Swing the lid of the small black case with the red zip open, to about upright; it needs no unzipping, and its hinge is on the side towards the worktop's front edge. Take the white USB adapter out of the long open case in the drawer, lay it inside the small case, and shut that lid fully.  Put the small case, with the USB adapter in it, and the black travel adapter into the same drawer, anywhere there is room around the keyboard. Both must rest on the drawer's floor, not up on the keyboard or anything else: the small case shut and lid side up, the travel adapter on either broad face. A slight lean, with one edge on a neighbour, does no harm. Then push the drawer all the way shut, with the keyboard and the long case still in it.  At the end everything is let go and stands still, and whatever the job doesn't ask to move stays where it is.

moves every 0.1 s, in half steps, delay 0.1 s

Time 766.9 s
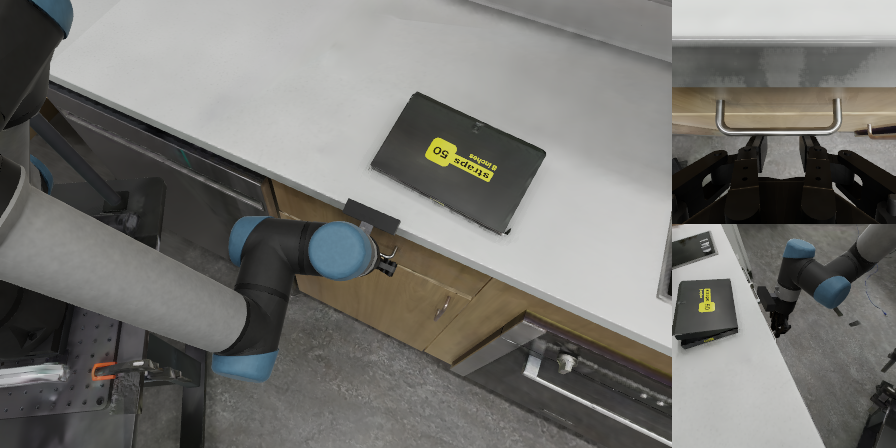C563 R513693329519592535589500454030

R500504510
R500504510
R500504510
R500504510
R500504510
R500504510
R500504510
R500504510
R500504510
R500504510
R494498501502500500511
R490492492502500500511
R485486484502500500522
R483482476502500500522
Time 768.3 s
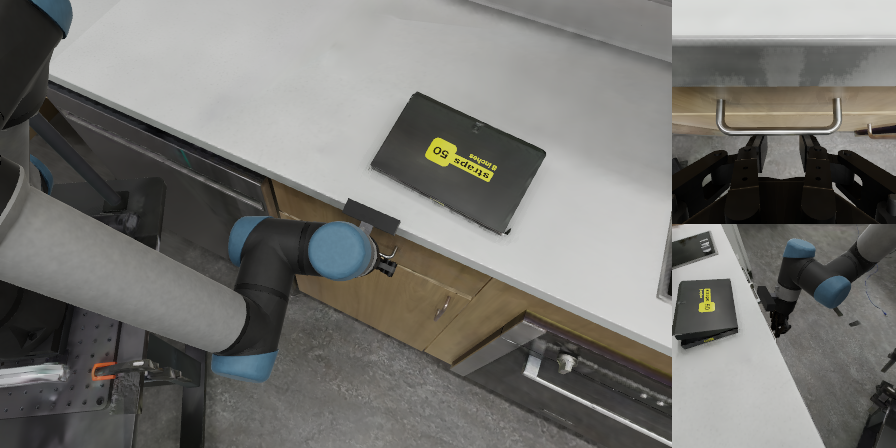C563 R512693328519592535589500454033

R480480471502500500527
R478478469502498500522
R477478466502498500527
R477476466502498500522
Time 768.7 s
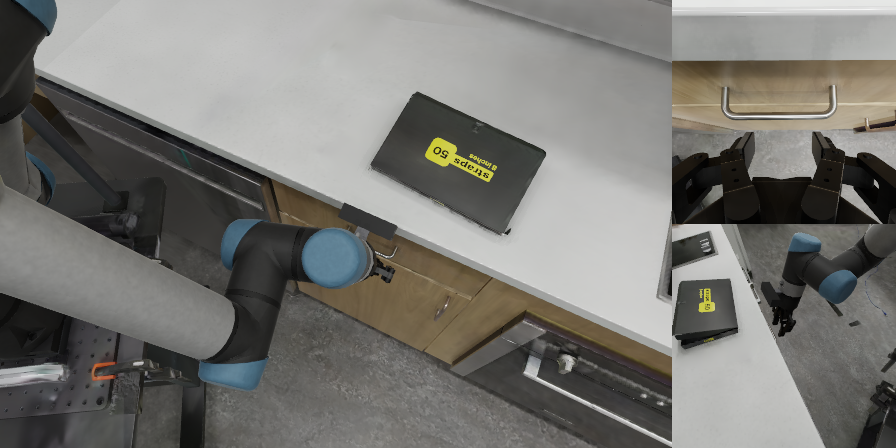C563 R511690325519591536589500454055

R477476466502500500527
R477476466500500500522
R481482473500500500516
R485488482500500500511
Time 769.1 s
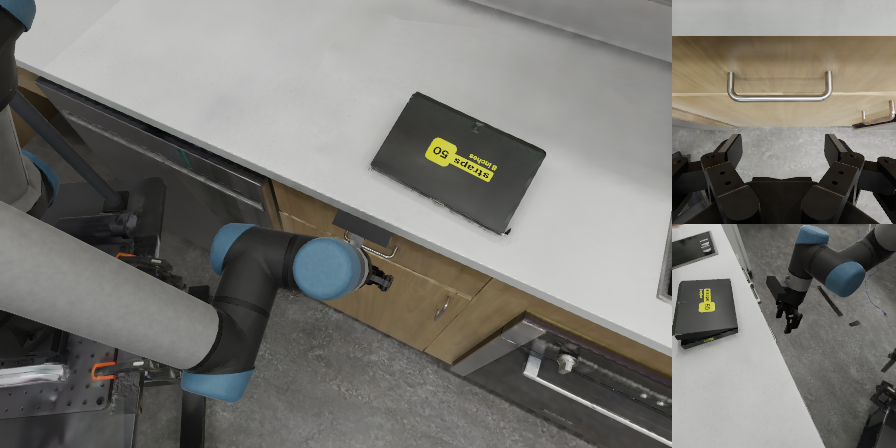C563 R508687321519591536589500454076

R490494492500500502506
R493498496
R494500499
R496502499
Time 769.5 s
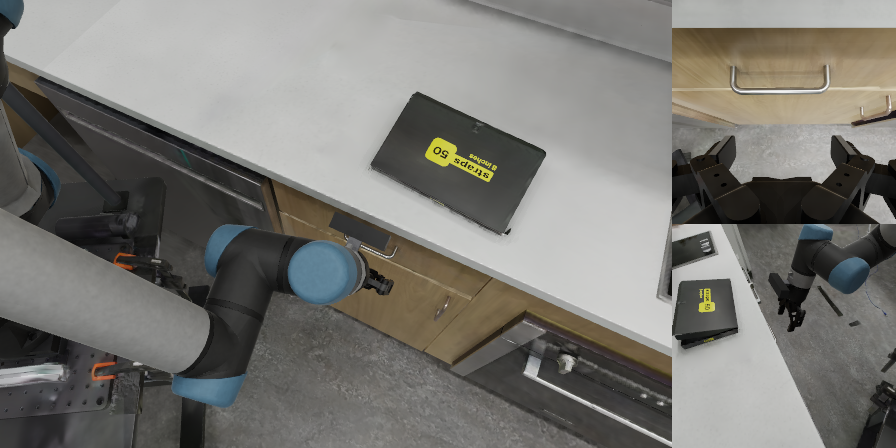C563 R507686319519591536589500454084

hold
hold
hold
hold
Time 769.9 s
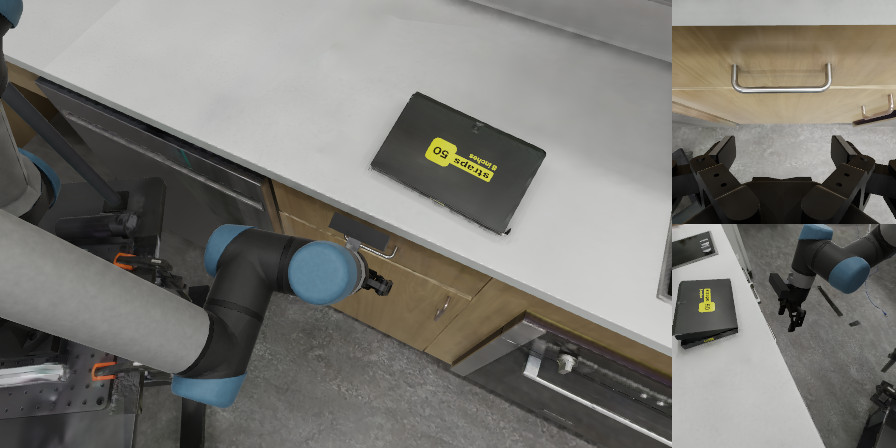C563 R507686319518592536589500454085

hold
hold
hold
hold
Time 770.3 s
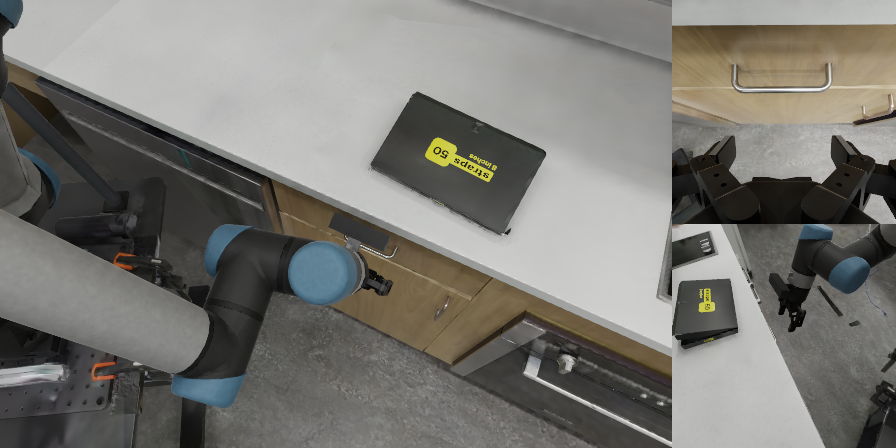C563 R507686319518592536589500454085

hold
hold
hold
hold
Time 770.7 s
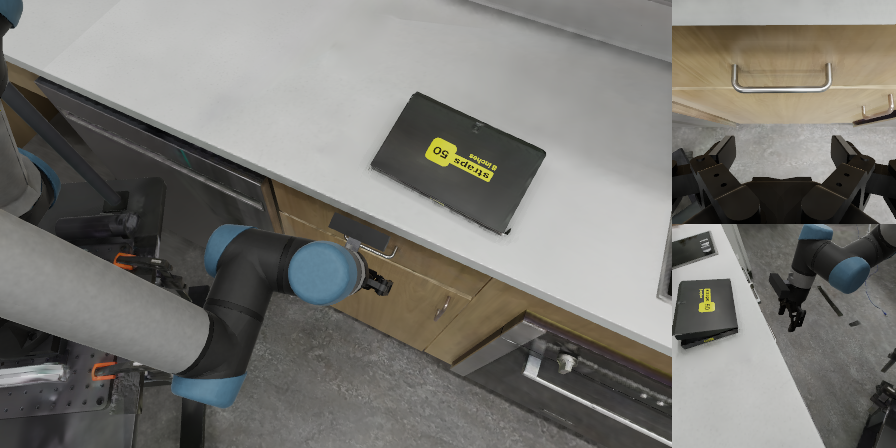C563 R507686319518592536589500454085

hold
hold
hold
hold
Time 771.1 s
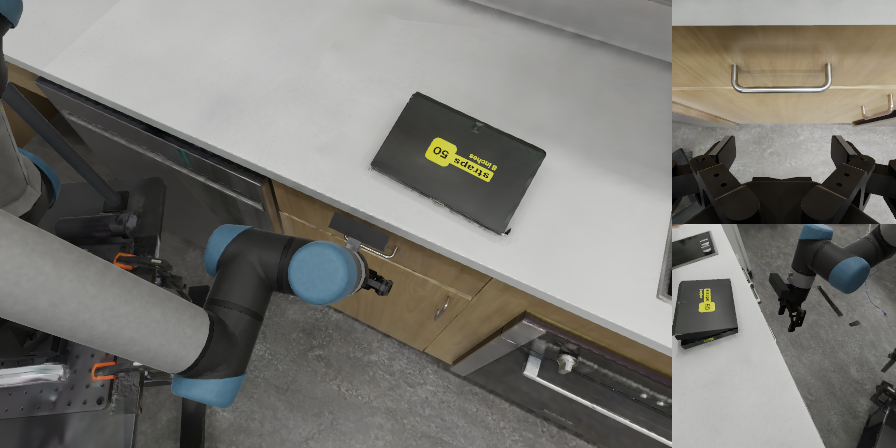C563 R507686319518592536589500454085

done
